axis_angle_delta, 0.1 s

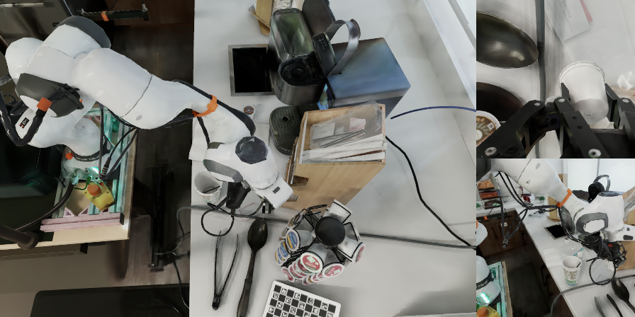R 610 -265 74, 24 -4 -97, 18 98 0, 37. Camera 473 -572 1002, 4 45 -89, 100 -8 0

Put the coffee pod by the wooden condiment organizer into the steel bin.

position: -2.0 0.3 2.1; rotation: 0.11 0.99 -0.02 1.4; gripper: 3.7
